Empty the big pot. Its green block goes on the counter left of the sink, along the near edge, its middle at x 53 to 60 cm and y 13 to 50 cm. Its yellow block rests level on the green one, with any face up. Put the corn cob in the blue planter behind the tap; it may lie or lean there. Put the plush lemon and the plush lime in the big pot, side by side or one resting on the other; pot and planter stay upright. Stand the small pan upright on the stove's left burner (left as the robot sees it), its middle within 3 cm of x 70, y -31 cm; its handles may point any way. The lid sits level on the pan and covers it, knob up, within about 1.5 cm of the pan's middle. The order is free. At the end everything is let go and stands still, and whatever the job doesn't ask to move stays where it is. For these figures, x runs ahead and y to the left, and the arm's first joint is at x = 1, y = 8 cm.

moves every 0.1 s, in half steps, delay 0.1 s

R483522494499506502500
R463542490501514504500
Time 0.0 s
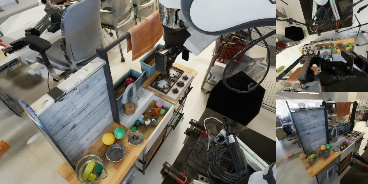C548 R531593358514599511428517432085e625521291

R446564484499520508489
R434576478499524508489
R430580475499526510491
R430580477501528511493
R430578477500528513493
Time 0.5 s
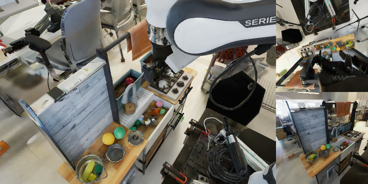C548 R522604356511599510421515441074e620521294

R430576475500528513493
R430576475498528512493
R430576475498530512492
R430576475498530512494
R430576475498530512492
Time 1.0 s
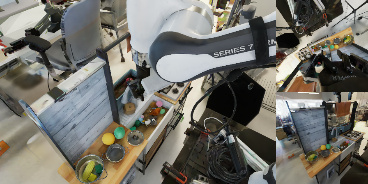C548 R509620352506599509411510456059e611522299

R432576477498532512492
R432576477500532513495
R431578479500532513492
R431578479501532511492
R432578482503532511493
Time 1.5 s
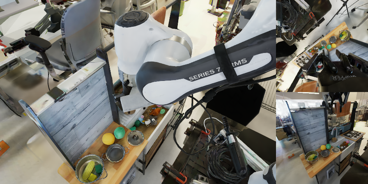C548 R498632348501600507404503472045e603524305

R431576486503528509500
R429574485501524509500
R427574486500522506500
R422572487500522506500
R420574488499522508500
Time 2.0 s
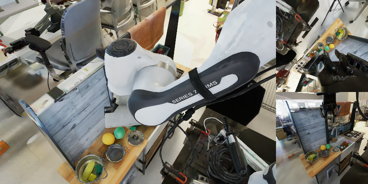C548 R488647344497600507401498488042e593528311

R417574489499522508500
R419576490499522508500
R418576492499522508500
R418576492499522508500
R418576492499522508500
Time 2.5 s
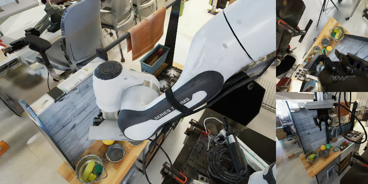C548 R477661340493600506400493501042e581535316

R418576494499524508500
R418576494499524508500
R418578494499526508500
R418578494499526508500
R418578494501526509500
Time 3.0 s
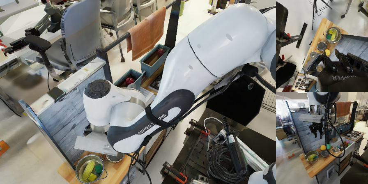C548 R465675336490599504402489515042e569545319

R416578493501526509500
R416578493501526509500
R416578493501526511500
R418578494501526511500
R425574496501526511500
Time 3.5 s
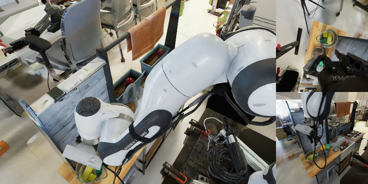C548 R453689333486599504406486530042e558557319

R433566499499524508500
R441554501499520508500
R451538503500516506500
R461532504501510504500
R469526505501508504500
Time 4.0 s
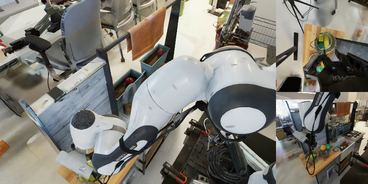C548 R445700331483598505410483540042e551568317

R473524504501506504500
R478522503501504503500
R478520503
R478520503
R480520502
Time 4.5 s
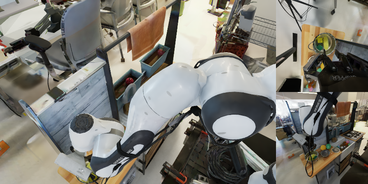C548 R443704331483598505411482541042e549573317

R482516503
R484510503
R484504503
R486500504
R488498504
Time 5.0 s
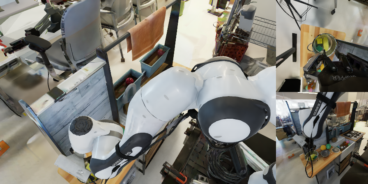C548 R442706331483598505411482541042e548575317

R491500503
R493502502
R496502501
hold
hold
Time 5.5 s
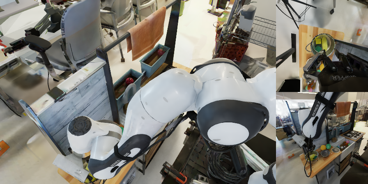C548 R441706331482598506411481542042e548576316

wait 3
R501504498500502500500
R501510498501504503500
R501516498501506503500
R499520497501506503500
R501522498502506501500
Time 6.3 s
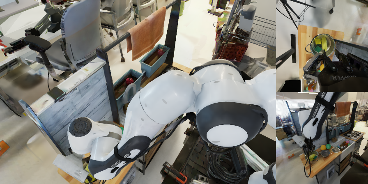C548 R441708331482598507413481544042e547577316

R498520499502506501500
R496520501
R496520501
R496518501499504502500
R496520501
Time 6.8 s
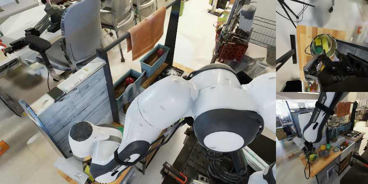C548 R441711331482598508414480547042e546579314

R496520501
R496520501
R496520499
R496520499
R496520499
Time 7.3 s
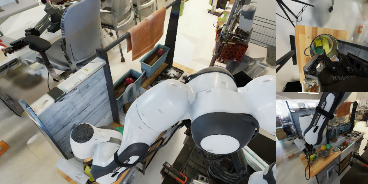C548 R441715331482598508414480548042e545582314

R496520501
R496520501
R497520501
R496520501
R496522501
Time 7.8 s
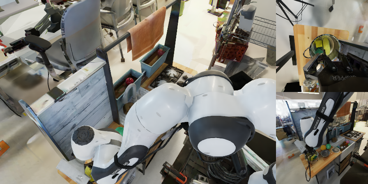C548 R441718331482598508414480548042e545585314

R496518501
R495516503
R493516502
R495516503
R496518501
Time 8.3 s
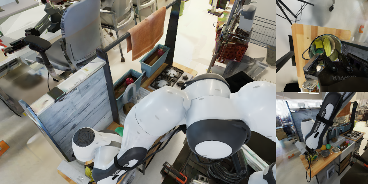C548 R440721331482598508415480548042e544588314

R496518501
R496518501
R496518501
R496518501
R498520499
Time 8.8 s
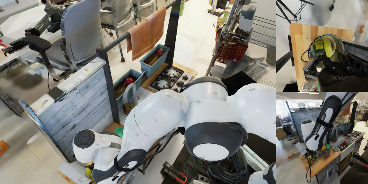C548 R440724331482598508415480548042e544590314

R498520499
R498520499
R498520499
R496520499
R496520499
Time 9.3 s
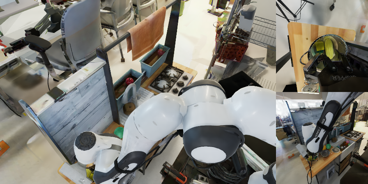C548 R441727331482598508415480548042e543593314

R496516499
R496510501
R497506501
hold
hold
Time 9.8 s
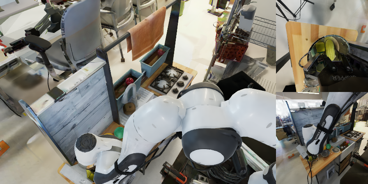C548 R440730331482598508415480548042e543595314

hold
R498500499502500501460
R498500499502500501460
R500500500500500500460
R500500500500500500468
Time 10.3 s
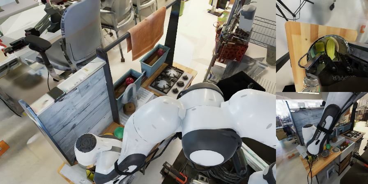C548 R440730331481598509415479548031e543595314

R502502501500500500469
R502502501500500500470
R502502501500500500470
R502502501
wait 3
R506482500
R511464499
R520442498
R528424497
R535396495
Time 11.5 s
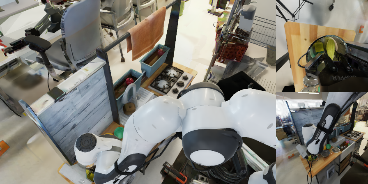C548 R439728331480598509415478548030e543593314

R540378494
R550366508501492496490
R563364525504484495490
R580386545506472494490
R589408561508464494490
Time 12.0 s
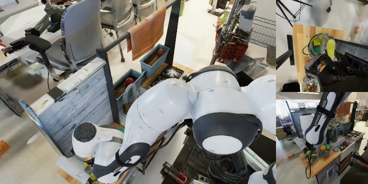C548 R441708335478597510414476544030e547577315

R592430560509462497490
R589440557509458499490
R584444551509456499490
R579444543509456499490
R575440546509456499490
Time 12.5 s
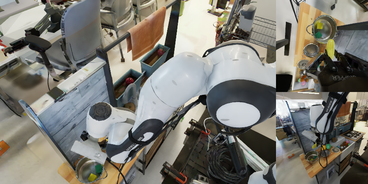C548 R451701349476596512407474527030e554566321

R577438547511454499490
R574438543511456499490
R575438546511456499490
R575438546511454499490
R567442539511456499490
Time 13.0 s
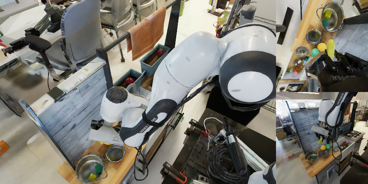C548 R462693363472595512404472502030e563558330

R568442542513454500490
R570442544513452500490
R561448533511456499490
R561446537513454500490
R563444540515450501490
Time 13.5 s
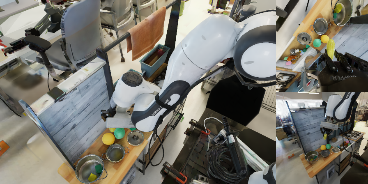C548 R470687373469594512406471481030e571554337

R553452526512458502490
R555452531516454501490
R556450533519450500490
R560448537523444499490
R560446541525444500490
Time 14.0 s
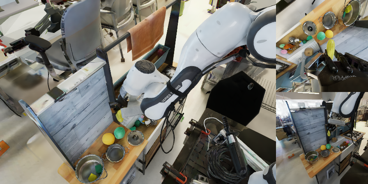C548 R478681384464593511416472454030e582551345

R561446539527442501490
R558450536529442501490
R551454530529440501490
R546456526529440501490
R541458522529442501490
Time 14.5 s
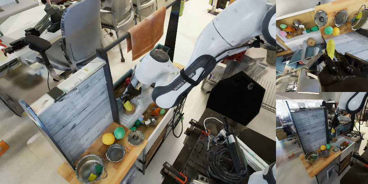C548 R486675395458590512434479427030e593549351

R533462521529442501490
R524466523529442501490
R515470524529440501490
R501474534527442501490
R490476549525446500490
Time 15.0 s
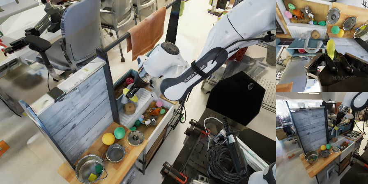C548 R490670401453587513457490410030e602550355

R465480562521456501490
R443482570516466501490
R428486571515472501490
R439490551511480499490
R435496550511480499490
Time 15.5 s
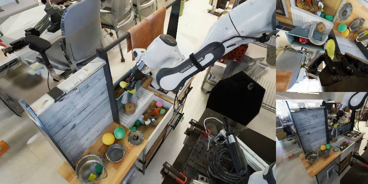C548 R484667414449585512476499403030e605558362

R428498552511480497490
R419498560511480497490
R432496547511484499490
R437516544509486499490
R442538542507488498490
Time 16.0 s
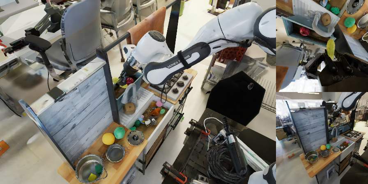C548 R473669422448585512481502402030e599569367

R446546543507490498490
R456554538507490498490
R465558530507492498490
R477556524508492496490
R485550520508492496490
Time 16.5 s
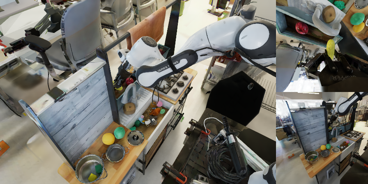C548 R467679426448585510483501402030e594579369

R488528517509492497490
R491518516509492499490
R491512516511492499490
R493512515511492499490
R494508513511492499490
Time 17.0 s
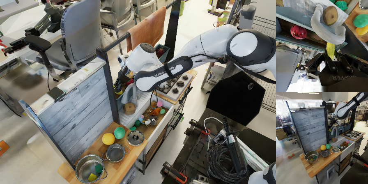C548 R467688427449585509483501401030e591586370

R492506510511492499490
R493504508511492499490
R495504509511494499490
R495504509511494499490
R495502509511494499490
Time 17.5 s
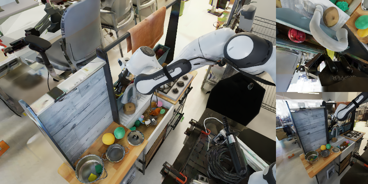C548 R467692426449585509483501401030e590588370

R493494508511494499490
R492490510511492499490
R492486510509494499490
R492486510509494499490
R493486508509494499490
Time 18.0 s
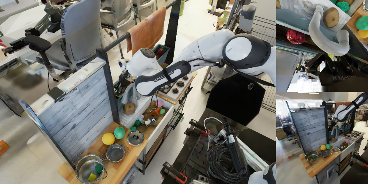C548 R467694427449585510483501401030e590589370

R493486508509492499490
R496488507509494499490
R498490506506496500490
R499494502
R502496501
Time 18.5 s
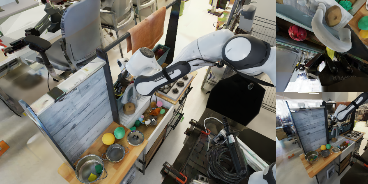C548 R466692428448585512485505401030e590589370

R502498501
R504498499
hold
R503498499
R503498497
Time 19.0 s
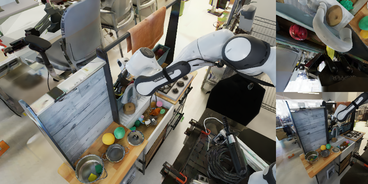C548 R466692428448585512486506401030e590589370

R501498496
R503498497
R503498497
R503498497
R503498497
R503500497
R503500497
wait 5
R500500500498500499515
R500500500498500499515
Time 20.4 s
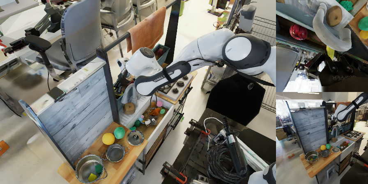C548 R467692428448585512486506401030e589589370

R500500500498500499515
R500500500498500499508
hold
hold
hold
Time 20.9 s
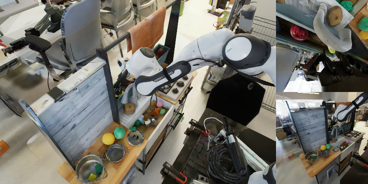C548 R467692428449585512486506401045e590589370

hold
hold
hold
hold
R501472498
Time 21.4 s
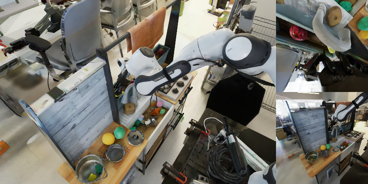C548 R467692427449585512486505401045e590588370

R503444497
R514418490
R525404483
R557406460
R587412440
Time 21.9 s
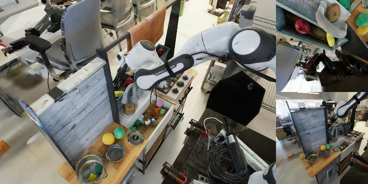C548 R466681428447584512486505401045e593582369

R600444421498500493500
R603468412497502491500
R596486407497502491500
R569492426498502493500
R552498425500502494500
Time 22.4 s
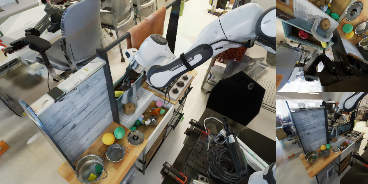C548 R482673414452587509488504401045e602564365

R542504423500504494500
R540512416502504494500
R531508437
R519512437504502495500
R505516434504502493500
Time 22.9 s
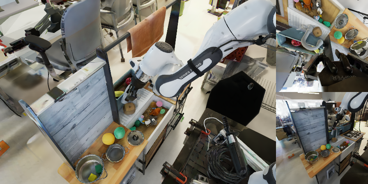C548 R488676402456590507487501401045e603556361

R496522423504502493500
R490514440506500496500
R485516438504500495500
R483518437504500493500
R479526430503500491500
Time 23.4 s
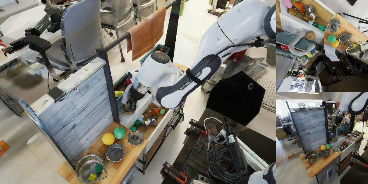C548 R488682387463593505487500401045e595553355

R481522443504500493500
R477524442504500493500
R477526442505500491500
R474532432503500491500
R475524448504500493500
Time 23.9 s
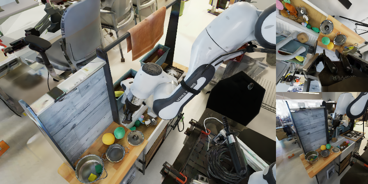C548 R485688374469595504487500401045e587553351

R472526444503500492500
R468532443503500492500
R464538437503500491500
R463534452504498495500
R456538448504498495500
